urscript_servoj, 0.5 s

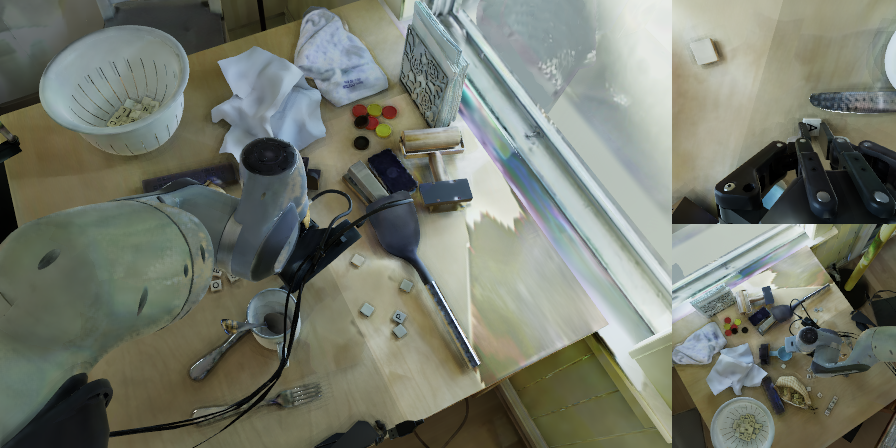R joints -9 43 14 -107 -21 148 -64, 625 57 13, 0 0 -100, -99 11 0, 17. Camera 393 -240 897, 35 29 -89, 65 -76 1
servoj([-0.1615, 0.7536, 0.2457, -1.8614, -0.3581, 2.5772, -1.1149])
rq_move(206)

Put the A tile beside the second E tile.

servoj([-0.1626, 0.6329, 0.2727, -1.9612, -0.3210, 2.5597, -0.9950])
rq_move(237)
